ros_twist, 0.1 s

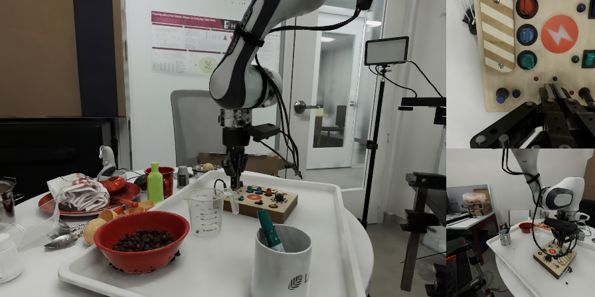R 617 -167 57, -2 1 -100, 10 100 1, 0. Camera 358 505 293, 40 -90 -18, -91 -41 2

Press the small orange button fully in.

twist: {linear: {x: -0.002, y: 0.000, z: -0.023}, angular: {x: 0.00, y: 0.00, z: 0.00}}
gripper: {position: 0.000}
